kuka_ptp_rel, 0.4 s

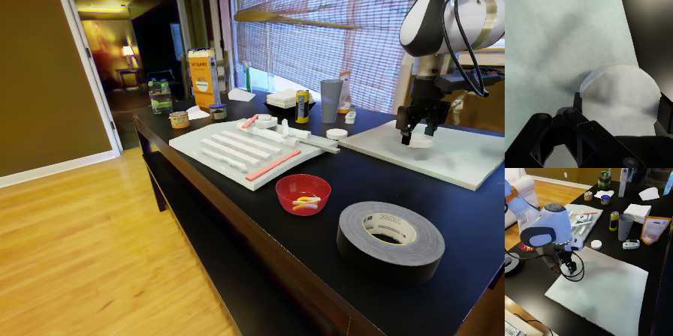R joints -15 22 -14 -140 13 158 -16, 403 -234 72, -5 2 -100, 40 92 0, 69. Camera 180 503 337, 71 -53 -46, -62 -78 -6

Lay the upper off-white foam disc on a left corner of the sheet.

PTP_REL {A1 -2.27, A2 -4.46, A3 -0.28, A4 -9.32, A5 0.41, A6 4.71, A7 -3.53}
GRIP(29.3)
